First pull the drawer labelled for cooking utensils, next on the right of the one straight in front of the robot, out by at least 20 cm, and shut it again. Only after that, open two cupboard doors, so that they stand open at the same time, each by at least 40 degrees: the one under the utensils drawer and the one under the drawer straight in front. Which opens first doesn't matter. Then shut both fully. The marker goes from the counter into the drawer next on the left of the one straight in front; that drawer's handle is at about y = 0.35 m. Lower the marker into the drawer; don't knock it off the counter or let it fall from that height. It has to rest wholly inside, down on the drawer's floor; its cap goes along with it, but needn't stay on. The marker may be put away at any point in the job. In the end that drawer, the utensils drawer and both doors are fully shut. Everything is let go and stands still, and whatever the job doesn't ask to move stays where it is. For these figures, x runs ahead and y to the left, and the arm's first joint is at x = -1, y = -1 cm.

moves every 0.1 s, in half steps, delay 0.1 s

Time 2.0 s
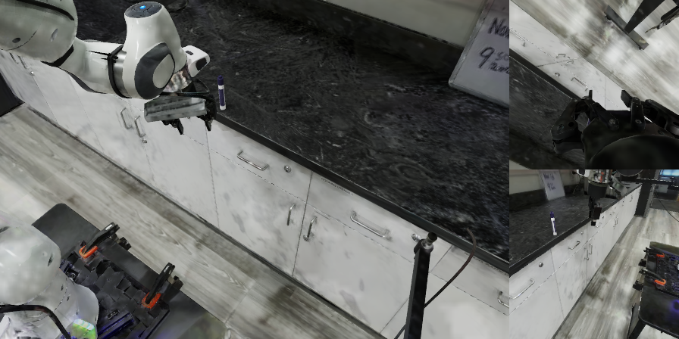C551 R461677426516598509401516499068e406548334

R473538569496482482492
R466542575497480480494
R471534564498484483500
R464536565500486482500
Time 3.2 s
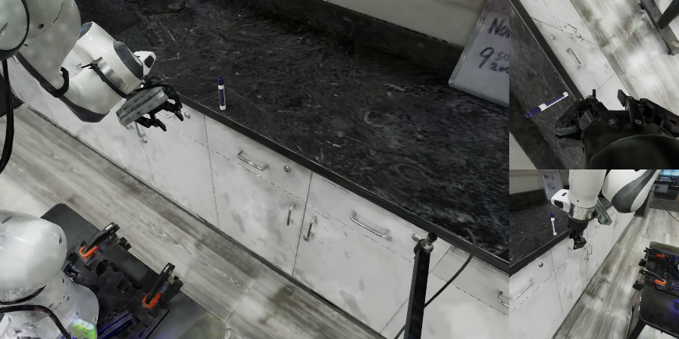C551 R440694451542590516414544473053e405556357

R465532563507490474500
R461534570508488468500
R470526557507492474500
R468530562508490472495
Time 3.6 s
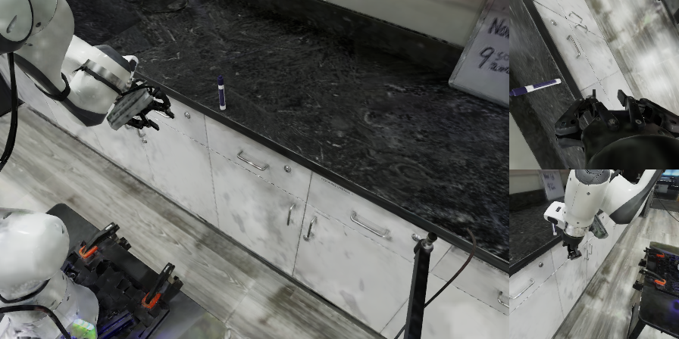C551 R433698457549585520421553470053e402560364

R466530566509488471495
R460534572508486468500
R469526560507490474500
R464530565508490472500
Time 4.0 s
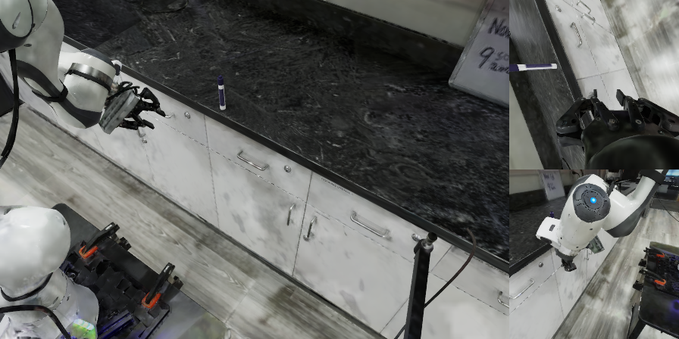C551 R425704465558577526431564466048e395566372

R462530568510488472500
R456534576510486467500
R465528563509488473500
R460530565509488473494
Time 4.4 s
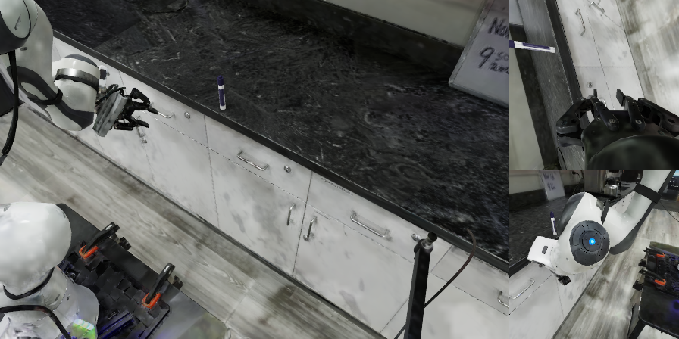C551 R418709472565569532442572463048e388573379

R458532568510486472494
R453534577511484470500
R462526564510488476500
R462532568509488473500
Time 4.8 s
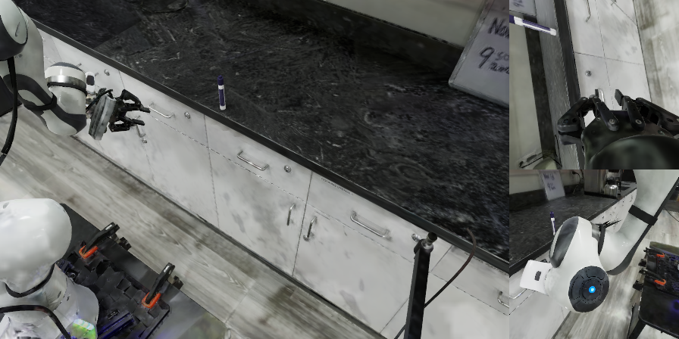C551 R411713479570560538453580461042e381581384

R464536574510486472500
R466536577510486472500
R486538574509488478500
R505536568509492482500
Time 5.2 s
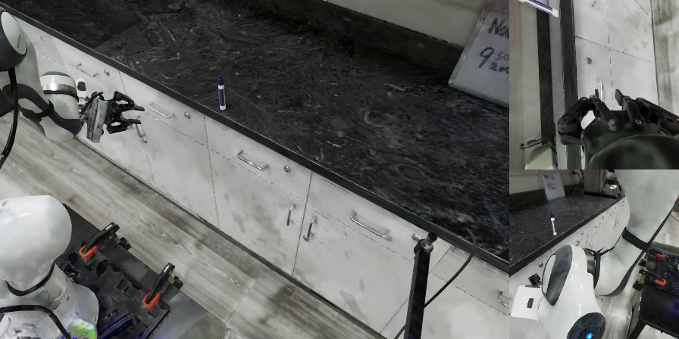C551 R405719487574551544465585460042e375590389

R522528561509494487500
R528520555507496490500
R523514546506496492500
R519512537505496494500
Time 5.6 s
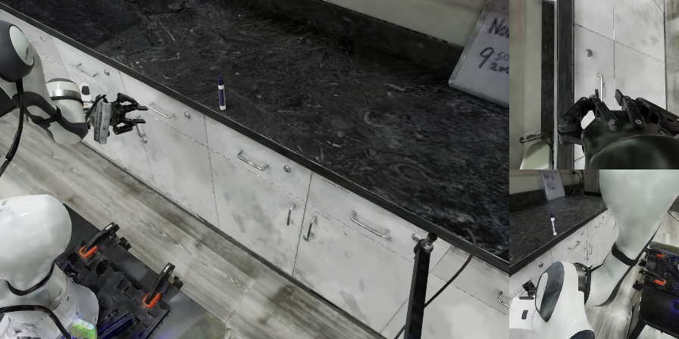C551 R407723493576546547471588461042e373599392

R517510532505496496500
R517508527
R518508525
R518508525
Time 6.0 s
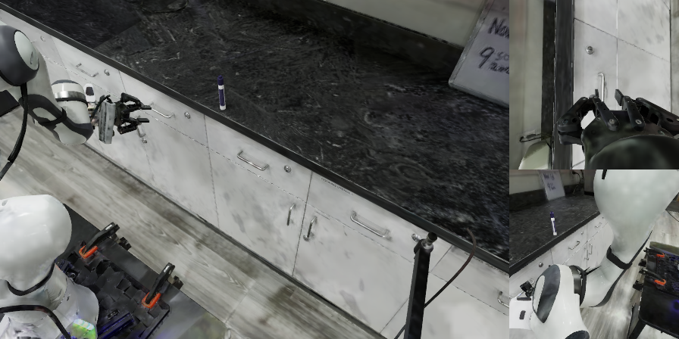C551 R409725496576544548473588462042e374602393

R516506522
R510504519
R507504517
R503502515
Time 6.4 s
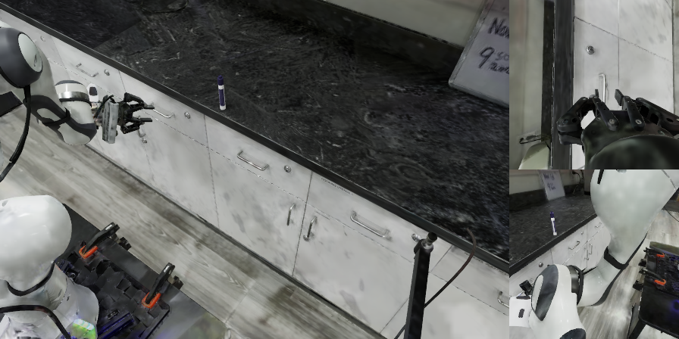C551 R411726497577543548473589462042e374604394

R502502514
R502502513
R503502508
R503502504
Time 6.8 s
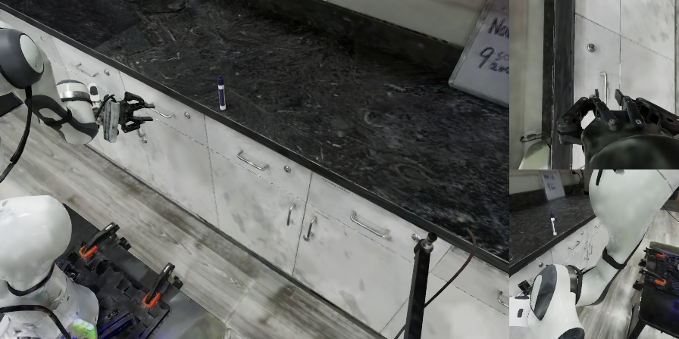C551 R411726499576543549474589463042e375605394

hold
hold
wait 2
R511510510500500500494
R524522519500500500494
